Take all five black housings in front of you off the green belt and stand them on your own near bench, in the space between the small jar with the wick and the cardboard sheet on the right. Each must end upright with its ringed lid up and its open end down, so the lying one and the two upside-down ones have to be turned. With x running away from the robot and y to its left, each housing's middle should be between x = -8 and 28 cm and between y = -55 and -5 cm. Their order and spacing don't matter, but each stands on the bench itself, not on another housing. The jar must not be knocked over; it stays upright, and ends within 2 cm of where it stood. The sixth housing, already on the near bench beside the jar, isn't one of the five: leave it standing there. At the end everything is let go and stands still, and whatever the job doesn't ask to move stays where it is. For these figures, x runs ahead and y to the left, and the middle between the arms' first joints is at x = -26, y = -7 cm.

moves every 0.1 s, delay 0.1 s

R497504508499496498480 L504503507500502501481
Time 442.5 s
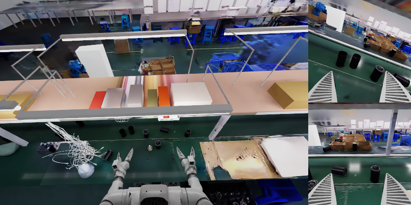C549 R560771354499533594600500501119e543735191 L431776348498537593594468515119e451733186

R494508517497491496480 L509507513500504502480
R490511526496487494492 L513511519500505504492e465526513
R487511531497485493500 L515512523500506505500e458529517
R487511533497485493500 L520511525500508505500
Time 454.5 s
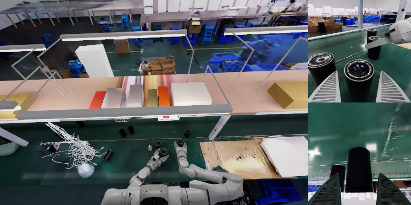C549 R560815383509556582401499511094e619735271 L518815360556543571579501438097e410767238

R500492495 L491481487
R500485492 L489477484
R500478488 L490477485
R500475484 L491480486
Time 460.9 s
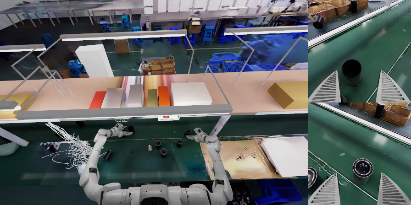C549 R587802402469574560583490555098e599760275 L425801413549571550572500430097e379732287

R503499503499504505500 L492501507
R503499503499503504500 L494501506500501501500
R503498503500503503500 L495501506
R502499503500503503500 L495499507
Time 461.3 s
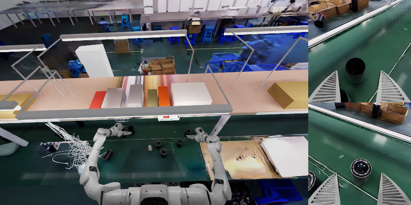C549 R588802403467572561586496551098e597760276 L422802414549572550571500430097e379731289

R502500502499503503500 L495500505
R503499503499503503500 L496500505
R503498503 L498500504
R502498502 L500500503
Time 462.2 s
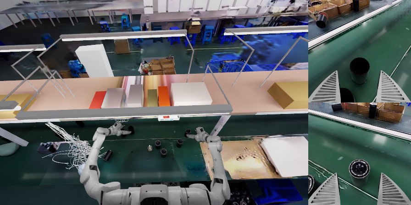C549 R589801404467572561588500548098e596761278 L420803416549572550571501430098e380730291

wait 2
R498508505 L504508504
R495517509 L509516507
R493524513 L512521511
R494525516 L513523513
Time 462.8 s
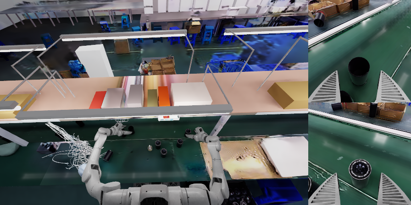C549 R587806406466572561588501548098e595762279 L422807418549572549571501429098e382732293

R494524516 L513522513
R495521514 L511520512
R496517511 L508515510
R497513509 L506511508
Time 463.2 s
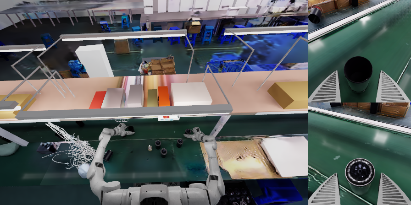C549 R584815412466572561588501548098e591763282 L427817422549572549571501429098e386735297

R499509506 L504507506
R500506504 L502504504
R500504502501500499460 L500502503500500501460
R500502501501500499460 L500500502500500501460
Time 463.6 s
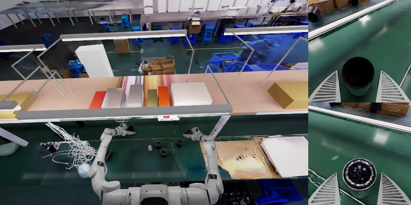C549 R583818414466571561588501548089e589764283 L428820424549572549571501429088e388736300

R501502500500500499460 L500499502500500500460
R501502499500500499460 L499500501500500500460
R502502499500500499460 L499500500500500500460
R502502499500500499460 L500499500500500500460
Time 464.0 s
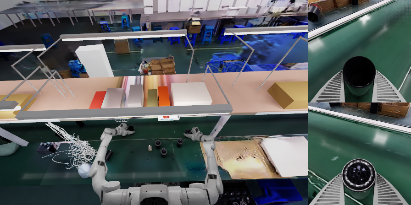C549 R583818414466571562588500548073e589764283 L428820424548572549571501429073e388736300

R501494500 L500490500
R501486500 L500482500
R502480497500501500490 L501474499497498496490
R501476496 L504470497494496492490
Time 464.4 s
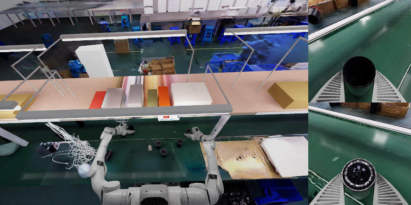C549 R584813414467571562588499547073e590764283 L429814424550572548571498429073e387735300

R499483492499501500490 L508473496494495491490
R499490491 L510480495494496491490
R499494492500501500490 L510486494495497493490
R499495493 L509488496496497494490
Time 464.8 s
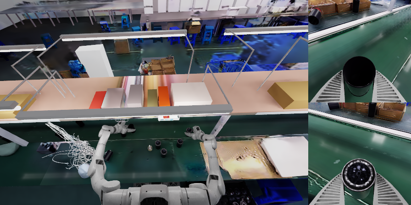C549 R584807411469572563589499546073e591763282 L433805422555570546574484434073e387733301

R499498495 L506493497498498496490
R499500498 L505495497498499497490
L506495497497499497490
L506494498497499497490
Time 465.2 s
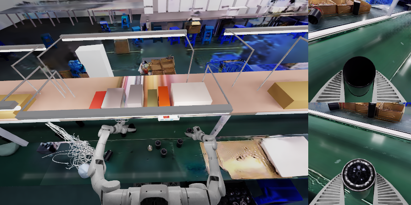C549 R584807410469571563589499546073e591763281 L435803421558568545574479436073e386733301

L505494498498499497490
L504495498498498497490
L504495498499499497490
L504497498499499498490
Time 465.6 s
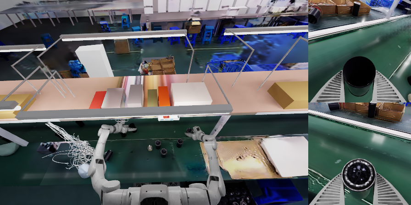C549 R584807410469571563589499546073e591763281 L437801420560567544574475438073e387732301

L503497498498499498490
L502499499e497495500
hold
L495499502
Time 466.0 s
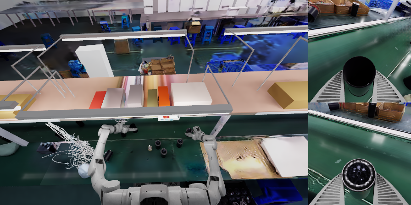C549 R584807410469572563589499546073e591763281 L438800419561567543574472439073e386732301

L497498502
L498499501
hold
hold
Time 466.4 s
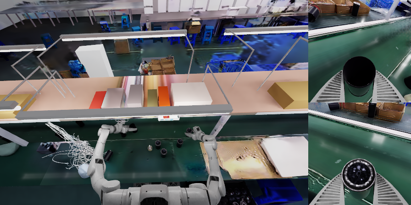C549 R584807410469572563589499546073e591763281 L438800419561567543574473439073e386732301

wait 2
R500501491
R501501482500501500490
R501502472
R501502468499501501490
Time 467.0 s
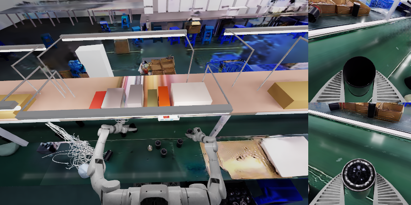C549 R585806405470571563589498545073e592764275 L438800420560567543574473439073e386731301

R500504466
R500504465499501500490
R500506467
R499509469499501500490
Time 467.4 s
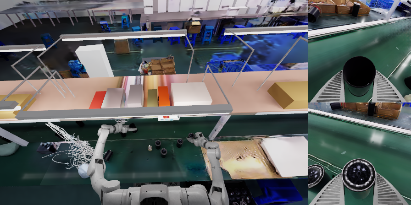C549 R587806392471571564590499543073e592766264 L438800420560567543574473439073e386731301

R499515477
R499519485499501500490
R501519494
R502519499
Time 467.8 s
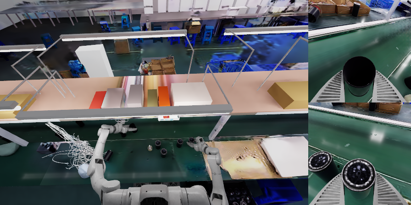C549 R586812385471572563591500542073e589767256 L438800420560567543574473439073e386731301

R501517500
R501514500
R501509501
R502506501
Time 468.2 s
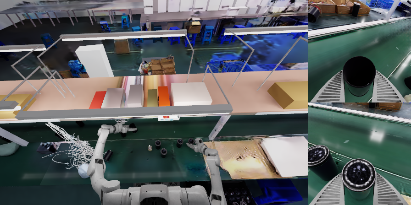C549 R586817385471572563591500542073e588768255 L438800420560567543574473439073e386732301

R502503500501500500526 L507498497498498496490
R502502500501500500526 L513496494495497492490
R502502500500501500524 L521498488491496489490
R502501500500501499505 L524496487490494487490
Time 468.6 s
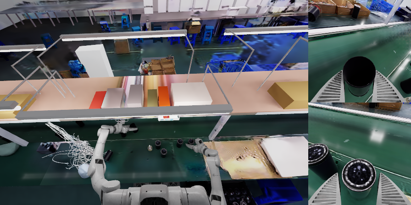C549 R586818385470571563591500542097e587768254 L442798418565563543573462444073e387733300

R504490496 L526497486490494487490
R505480492 L528498484489495486490e505510497
R505473489 L527497484489495486490e505510497
R504470486 L523497486489494487490
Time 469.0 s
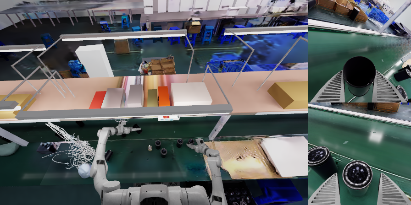C549 R588812383472571564591499541098e589767253 L450795414572555541569444455073e389737300

R499472487500499505500 L526498485489495486490
R493476488501498510500 L529498484489496486490
R483479491502498513500 L528498484489495486490
R474481492503499515500 L529497484489495486490
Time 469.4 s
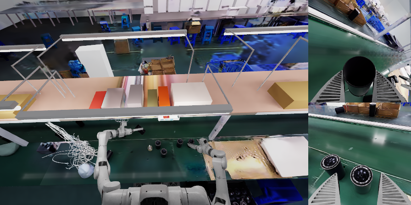C549 R586799378462567564590509543098e591766252 L460791410579544542558424471073e392744297

R469483494503499515500e492504492 L529498483489496486490e500509488
R467485495503498515500e492503492 L522500484489495487490
R470488496503499514500 L520501486490494488490
R468488497503499515500 L524500485490495487490
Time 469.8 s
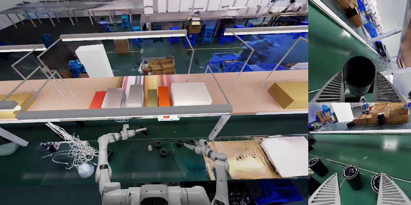C549 R574793375449556565585525546098e588767250 L469788406584534543544412485073e394749293

R466487498503498516500 L528500483489496486490
R466487500504499516500e484506495 L527498483489495486490
R465488501504499515500e484505493 L527498483489495487490e510518478
R466492499503499514500 L529498483490496486490e504513477
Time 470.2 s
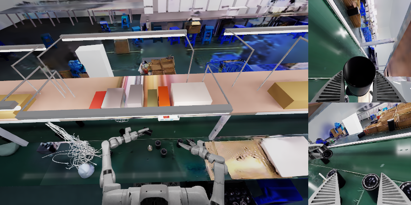C549 R560787374436540566577541549098e580770248 L479785401586523546526403500073e400758286

R466492500503499515500 L521502487490494488490
R465491501503499515500 L522499486490494487490
R465490502503498515500 L526497485490495486490e510514473
R464489503504498516500 L526497486490495486490e510512473
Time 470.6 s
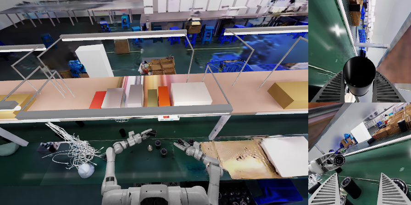C549 R546784373428524566566555552098e571773247 L488782397586512550505401515073e404764276

R465489505504499516500 L523498487490494487490
R465489505503499516500e481502498 L525496486490494487490
R465489506503499516500e484502500 L527495485490495486490
R468494507503499514500 L526494486490495485490
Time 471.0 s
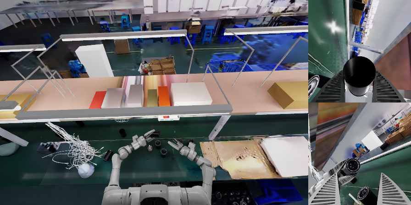C549 R531779374423503564550566556098e562775247 L497780393582503557485405527073e411769265

R468493511503499515500 L523494488491495487490
R468489514504499516500 L520495489492495489490
R473490518503499510500 L515496491495497492490
R479492519502500504500e494501512 L510497494497499495490
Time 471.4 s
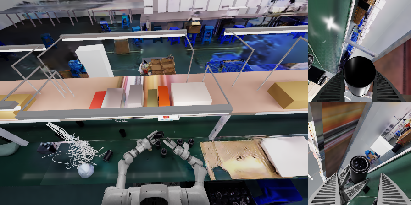C549 R517777378423485562534573560098e554775250 L506778388578496563467413536073e420773256

R484494517e498501509 L507496497498499496490
R492497510 L505497497
R493496509 L504497498
R491497509 L503497499
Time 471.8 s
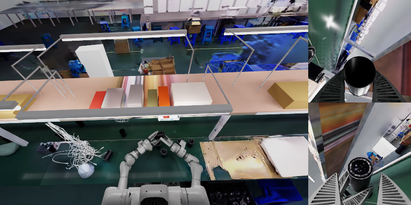C549 R512776382424484562533573560098e552776253 L507778388577495563464415538073e423774254

R490497508 L503497499
R492499507 L503498499
R493499507 L502498499
R494500506 L501498499
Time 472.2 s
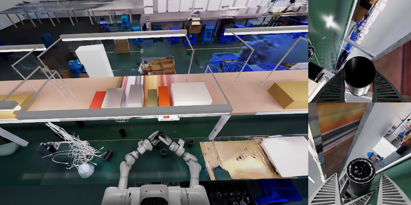C549 R509775385424483562533573560098e550776254 L507778388577495563463415538073e423774253

R495499505
R495499505
R494499505
R495500504
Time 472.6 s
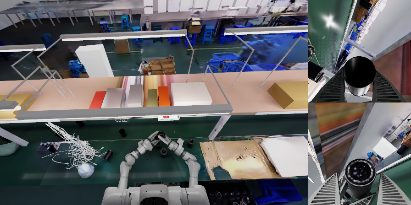C549 R508774386424483562533573560098e550776256 L507777388577495563463415538073e423774253

R497501503500500500460
R498501502500500500460
R499500502500500500460
R498499501500500500460
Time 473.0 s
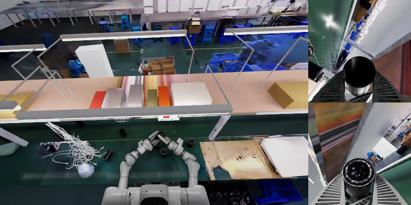C549 R507774387424483563533573560070e549776256 L507777388577494563463415538073e423774253

R498499501500500500460
R498499501500500500460
R498499501
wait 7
L500501500500500501527
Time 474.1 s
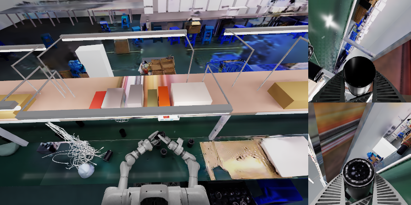C549 R507774387424483563533573560069e549776256 L507777388577494564463415537072e423774253

L500502499500500501527
L491502492500500500525
L482504486500500500505
R506496500 L475504481500500502500
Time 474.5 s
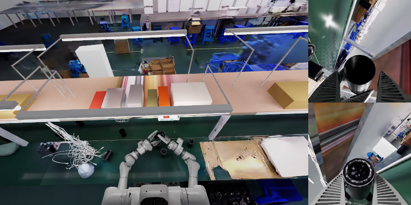C549 R507774387424483563533573560069e549776256 L505777386577494564462415537097e422773251

R513494500 L473504478
R521490500 L471506482501500510500
R523488499 L471509488502500518500
R524490497501499495490 L469509497503500521500
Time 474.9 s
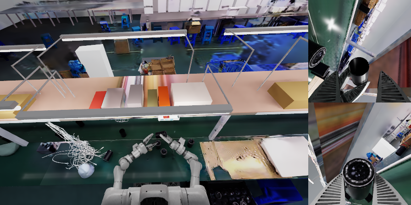C549 R513772387424484563534573559069e552776257 L494778379577500564470412536098e415771244

R523493494501498489490 L468510502503500521500
R522499490501498487490 L467510506503500520500
R522505487500499486490 L467510507503500520500
R521512484500499486490 L467509510504499521500
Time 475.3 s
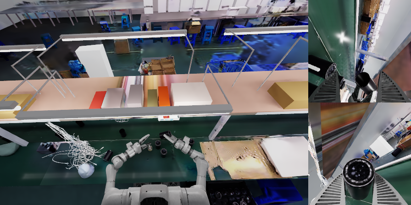C549 R522770385421494561542567561069e561776257 L482782379574520564497406533098e407766243

R519514483500499486490 L467508511504499521500
R517515482500499486490 L466507512504500520500
R516516481500499486490 L466507513504500520500
R515517481500499486490 L467507513504500520500
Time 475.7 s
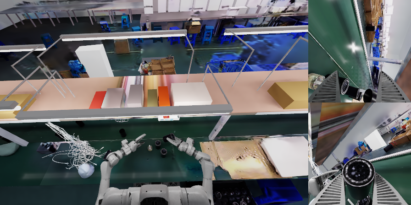C549 R529775379421509561554557562069e570774252 L469786383566537566524407529098e399762245

R515517481500498486490 L467507512504500520500
R514517481500498487490 L467507513504500521500e477481511
R513518482500499487490 L467506513504500521500e476479511
R512518482500499486490 L466506514504500520500
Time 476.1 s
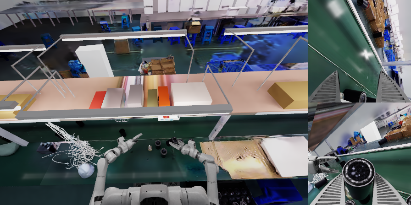C549 R535782372423524559563545564069e577771245 L455790387553552568549417525098e392757249

R513519482500499486490 L467507514503500520500
R513519482500499486490 L468507514503500521500
R512520483500499487490 L468505514504500521500
R511521483501498487490 L468505514504500520500e484481510
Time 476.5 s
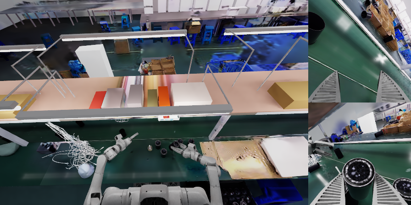C549 R540789366428538558569532565069e581768238 L442794392536562570571433523098e386751253

R511521484501498486490 L468506513504500520500e484479510
R511521484500499486490 L466504514504500520500
R510522485500499486490 L468504514504500519500
R508523486500499486490 L467504515504500520500
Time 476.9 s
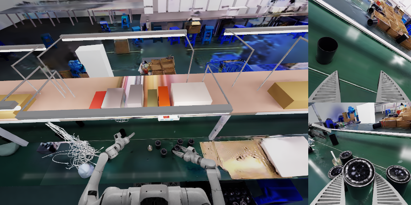C549 R545799359437552558574515566069e584763230 L427798397515567573589458520098e381745257

R505524486500498487490 L467504514504500520500
R503514491500499492490 L480500509503499512500
R501513494500499494490 L483499508502499510500
R501516496500499493490 L479501509503500512500
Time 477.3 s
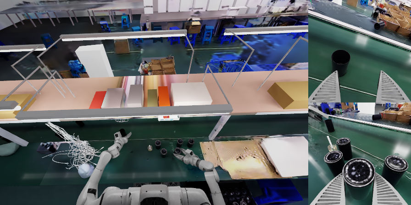C549 R546806356444559558574505567069e586760225 L419800400502566575595475519098e380743260

R501516496500499493490 L477501509503500512500
R501509498500499496490 L487500505501500507500
R500507499 L490499505501499505500
R501508500 L487500505502499507500
